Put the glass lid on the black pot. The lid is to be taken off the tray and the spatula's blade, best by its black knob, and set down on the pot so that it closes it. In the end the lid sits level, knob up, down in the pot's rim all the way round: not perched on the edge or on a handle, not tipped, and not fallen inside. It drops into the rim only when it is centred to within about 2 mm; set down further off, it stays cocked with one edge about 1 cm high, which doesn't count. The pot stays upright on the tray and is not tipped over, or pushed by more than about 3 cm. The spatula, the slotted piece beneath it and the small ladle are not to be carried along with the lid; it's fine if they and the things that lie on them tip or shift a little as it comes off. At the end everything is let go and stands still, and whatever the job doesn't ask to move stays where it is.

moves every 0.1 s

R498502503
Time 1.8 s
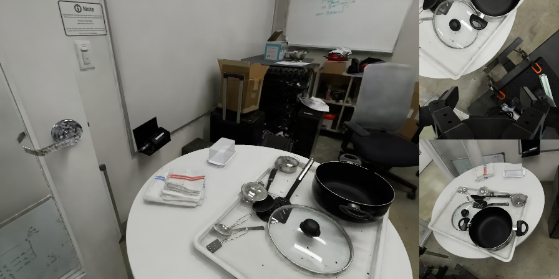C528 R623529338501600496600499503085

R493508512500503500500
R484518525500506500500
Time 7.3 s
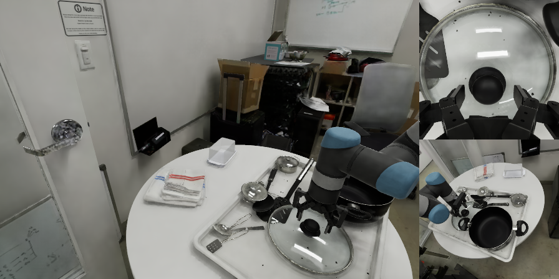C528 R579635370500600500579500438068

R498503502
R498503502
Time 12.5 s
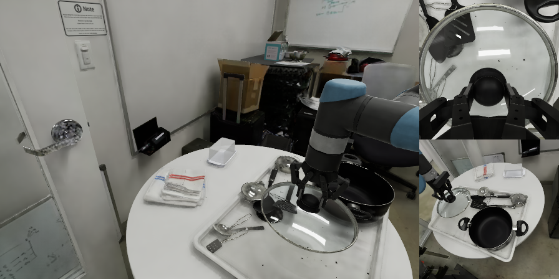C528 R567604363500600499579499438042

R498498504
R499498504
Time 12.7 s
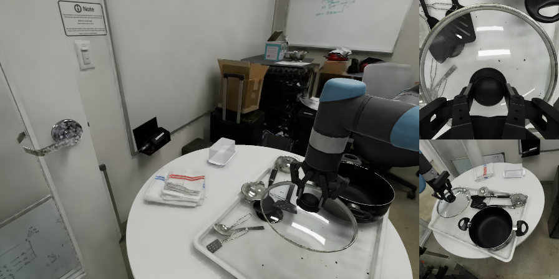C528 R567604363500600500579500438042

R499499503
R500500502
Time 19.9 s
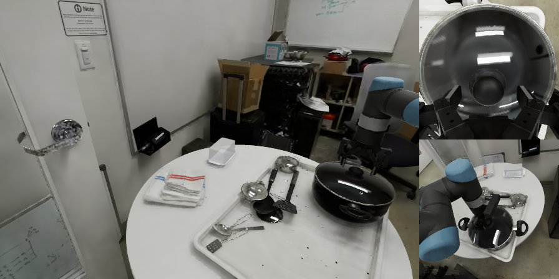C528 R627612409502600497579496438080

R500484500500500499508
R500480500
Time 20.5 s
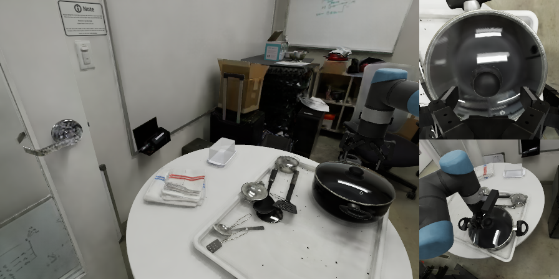C528 R628606409503600497579495438085

R498473500
R498473501
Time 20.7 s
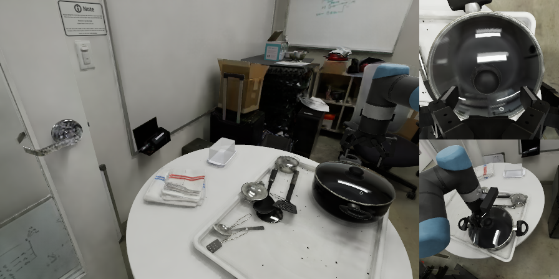C528 R628603409503600497579495438085

R498478501
R498483500
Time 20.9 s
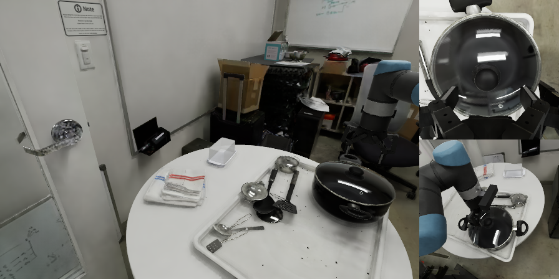C528 R628600409503600497579495438085

R498489500
R498493500
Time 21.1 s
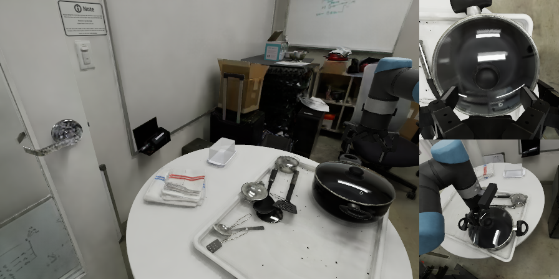C528 R628599409503600497579495438085

R498495500
R498497500
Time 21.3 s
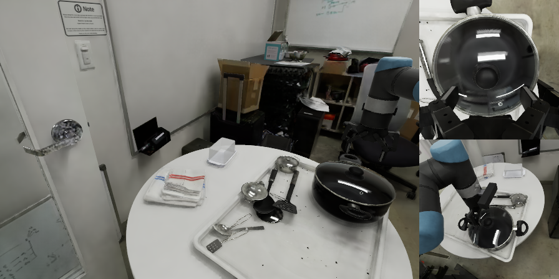C528 R628599409503600497579495438085

R498497500
R498498500
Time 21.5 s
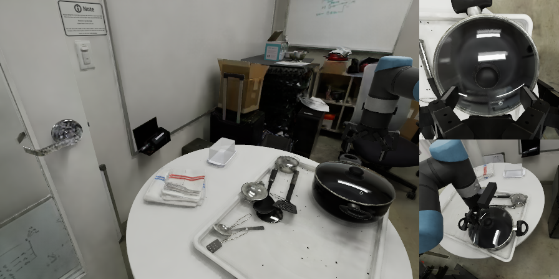C528 R628598409503600497579496438085

hold
hold
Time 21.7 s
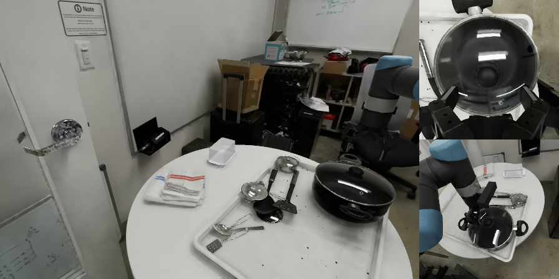C528 R627598409503600497579496438085

hold
hold
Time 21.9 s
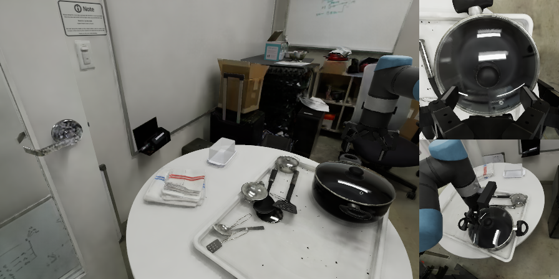C528 R627598409503600497579496438085

hold
hold
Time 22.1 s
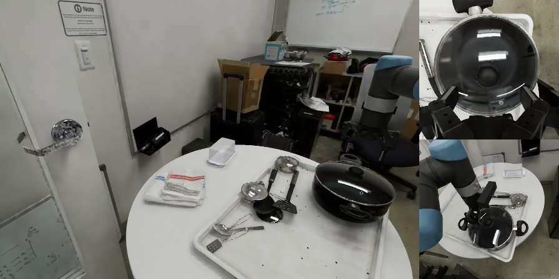C528 R627598409503600497579496438085

hold
hold
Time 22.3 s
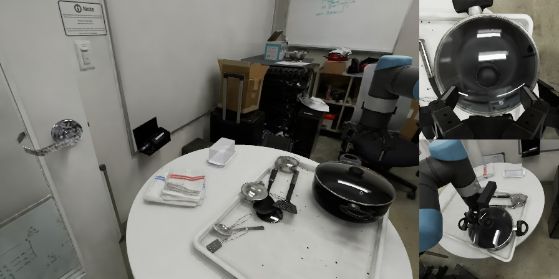C528 R627598409503600497579496438085

hold
hold
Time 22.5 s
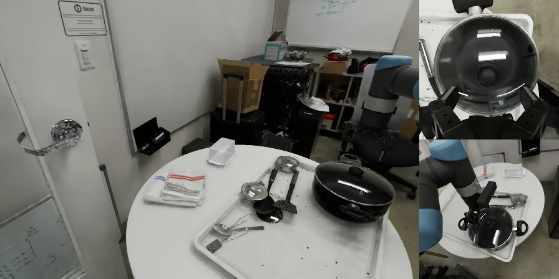C528 R627598409503600497579496438085

hold
hold
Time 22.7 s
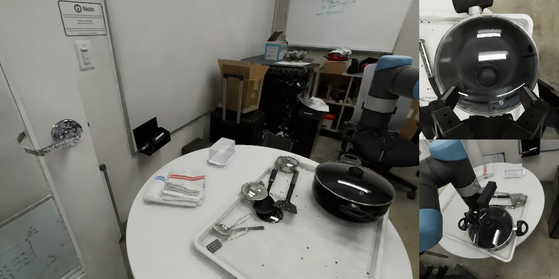C528 R627598409503600497579496438085

done
